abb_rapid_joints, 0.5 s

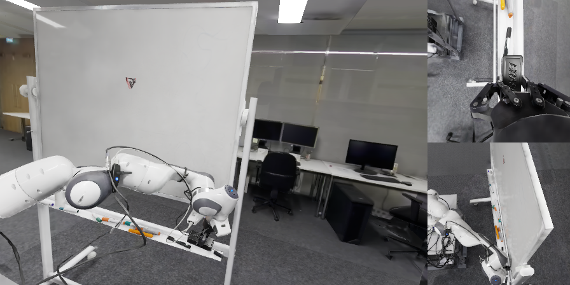R joints -41 62 -12 -54 35 102 25, 576 -481 59, 18 37 -91, 97 5 22, 51. Camera -185 -739 702, 93 30 -20, 33 -94 11
MoveAbsJ [-40.9,62.5,-11.7,-53.7,35.4,102.5,24.8], vmax, fine, tool0;
g_MoveTo 51.2;

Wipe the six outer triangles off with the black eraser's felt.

MoveAbsJ [-39.3,63.0,-11.2,-57.9,36.4,108.4,23.6], vmax, fine, tool0;
g_MoveTo 11.7;
